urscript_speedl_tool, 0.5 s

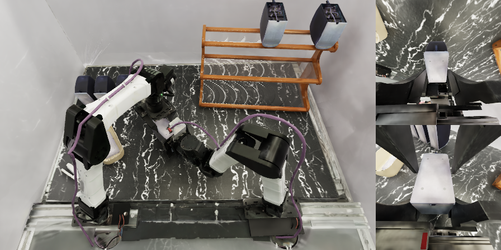R -93 795 414, -65 26 72, 74 -1 67, 62. L -119 725 443, -11 99 11, 74 1 68, 61. Camera 849, -2 86 51, 100 2 0

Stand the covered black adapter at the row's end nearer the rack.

speedl(in_tool([-0.013, 0.002, -0.051, 0.00, -0.04, -0.01]), a=5) # right
rq_move(17) # right
speedl(in_tool([-0.006, 0.003, 0.007, 0.01, -0.07, 0.01]), a=5) # left
rq_move(5) # left
